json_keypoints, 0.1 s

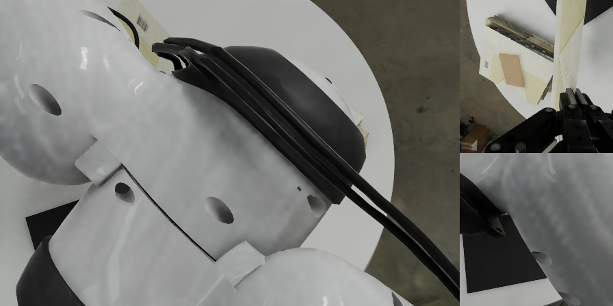R 653 267 280, 6 -44 -90, 46 81 -36, 4. Camera 1 217 1032, 54 -9 -84, -17 -98 0
{"arm": {"points": [645.9, 319.7, 387.9, 647.1, 257.7, 284.5, 658.1, 277.0, 275.8]}}

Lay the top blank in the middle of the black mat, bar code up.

{"arm": {"points": [652.8, 371.6, 359.5, 644.9, 331.1, 246.4, 662.2, 340.7, 243.6]}}
